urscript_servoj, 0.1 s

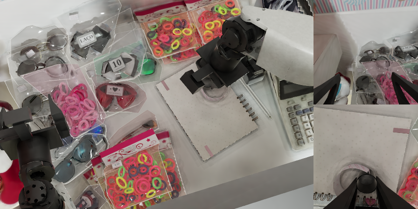R joints -27 -47 57 104 22 -23 74, 435 -133 26, -9 24 -97, 93 36 0, 31. L joints -29 -9 9 -126 -11 25 15, 452 254 145, 94 1 -34, -1 -100 -4, 89. Camera 163 75 982, 25 -8 -96, -29 -96 0
servoj([-0.4715, -0.8229, 0.9873, 1.8178, 0.3897, -0.3959, 1.2940]) # right
rq_move(167) # right
servoj([-0.5043, -0.1554, 0.1593, -2.2008, -0.1856, 0.4335, 0.2587]) # left
rq_move(3) # left

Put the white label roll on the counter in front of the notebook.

servoj([-0.4733, -0.8247, 0.9857, 1.8213, 0.3885, -0.3973, 1.2970]) # right
rq_move(188) # right
servoj([-0.5023, -0.1570, 0.1548, -2.2018, -0.1889, 0.4367, 0.2562]) # left
